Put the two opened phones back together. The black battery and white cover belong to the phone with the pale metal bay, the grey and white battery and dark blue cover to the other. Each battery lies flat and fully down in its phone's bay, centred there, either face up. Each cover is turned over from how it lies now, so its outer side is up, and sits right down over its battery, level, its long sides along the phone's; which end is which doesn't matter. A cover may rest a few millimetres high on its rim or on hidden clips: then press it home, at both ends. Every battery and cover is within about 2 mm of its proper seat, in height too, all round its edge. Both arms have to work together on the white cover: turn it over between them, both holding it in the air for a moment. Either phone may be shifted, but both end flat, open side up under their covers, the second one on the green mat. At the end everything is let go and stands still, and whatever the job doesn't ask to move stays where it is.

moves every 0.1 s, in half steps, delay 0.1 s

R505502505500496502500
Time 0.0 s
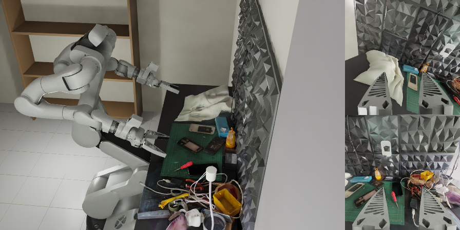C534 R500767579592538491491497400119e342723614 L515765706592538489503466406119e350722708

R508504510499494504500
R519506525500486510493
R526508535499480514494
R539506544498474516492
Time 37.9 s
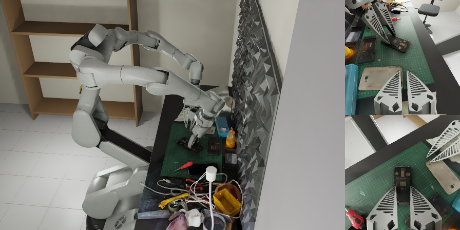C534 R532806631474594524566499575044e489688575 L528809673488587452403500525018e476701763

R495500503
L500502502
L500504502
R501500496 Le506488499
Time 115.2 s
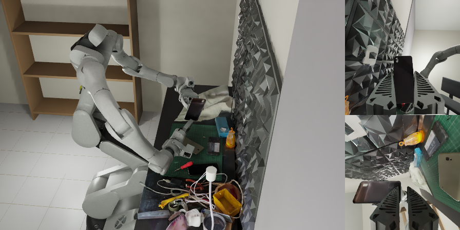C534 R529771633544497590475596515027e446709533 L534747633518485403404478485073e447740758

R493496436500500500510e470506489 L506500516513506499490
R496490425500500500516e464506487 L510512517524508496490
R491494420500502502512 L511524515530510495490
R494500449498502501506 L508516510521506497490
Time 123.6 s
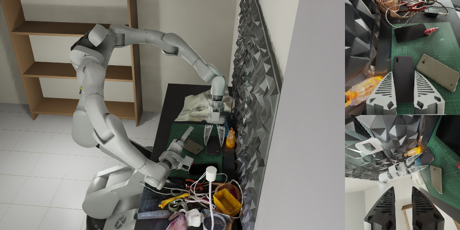C534 R526767608545497589475596516059e436713530 L559808630495594466401500514072e504685704

L501506502
L500506502
L498506500
hold
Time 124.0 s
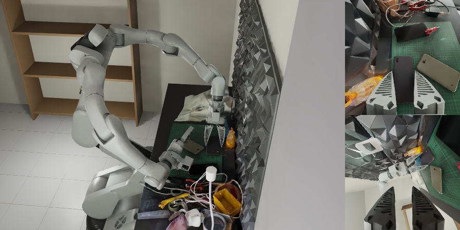C534 R526767608545497589475596516059e436713530 L560808631496594466401500514072e504685704

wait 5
L501500502
hold
hold
hold
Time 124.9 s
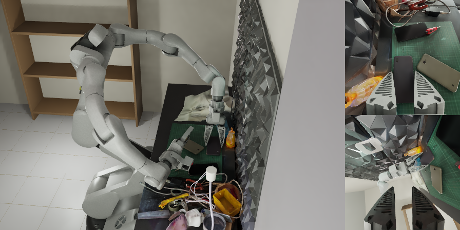C534 R526767608545497589475596516059e436713530 L560808631496594466401500514072e503685703

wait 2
L500500500502500500514
L500500500502500500511
L500498498500500500508
hold
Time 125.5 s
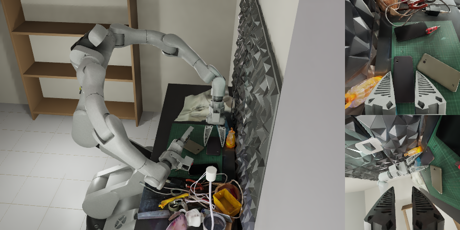C534 R526767608545497589475596516059e436713530 L560808631496594467401500514081e503685702

hold
hold
L500490498
L500480500
L500466502
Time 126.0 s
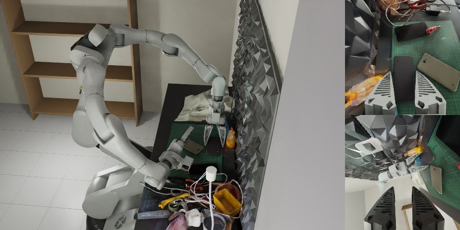C534 R526767608545497589475596516059e436713530 L560807631496594467401500514082e503684703

L500454502
L501442504
L504436509
L503440511
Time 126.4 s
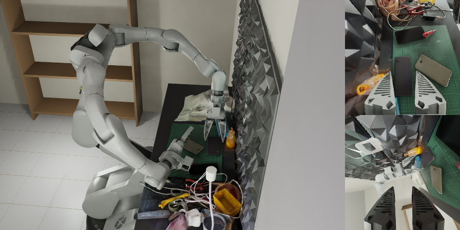C534 R526767608545497589475596516059e436713530 L560798633496594468401500514082e504678707

L502448509
L501470504
L500486498
L497496497
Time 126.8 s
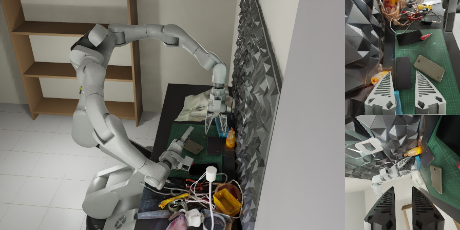C534 R526767608545497589475596516059e436713530 L561791634496594467401501514082e503674709

L497496497
L497496497
L497498495
hold
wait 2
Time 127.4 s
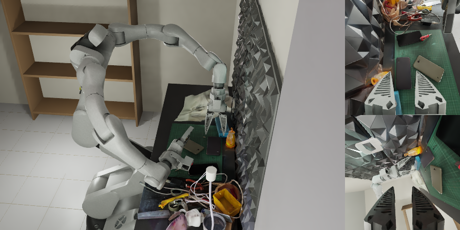C534 R526767608545497589475596516059e436713530 L561791634496594467401500514082e503674709

hold
hold
hold
hold
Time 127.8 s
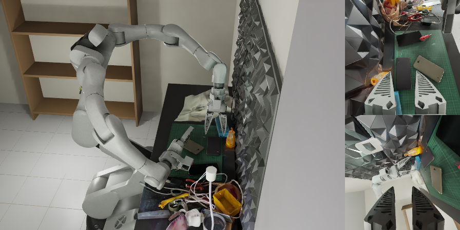C534 R526767608545497589475596516059e436713530 L561791634496594467401500514082e503674709

hold
hold
hold
hold
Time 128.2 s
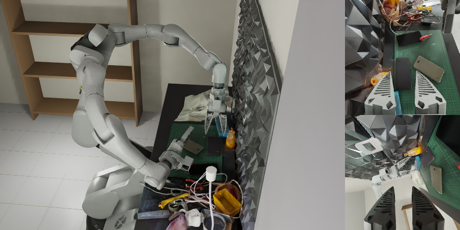C534 R526767608545497589475596516059e436713530 L561791634496594467401500514082e503674709

hold
hold
hold
hold
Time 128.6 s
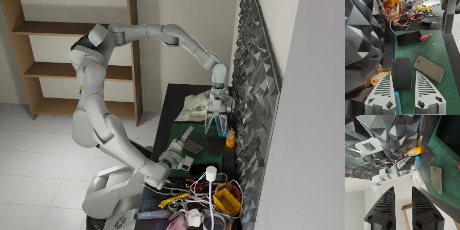C534 R526767608545497589475596516059e436713530 L561791634496594467401500514082e503674709

done
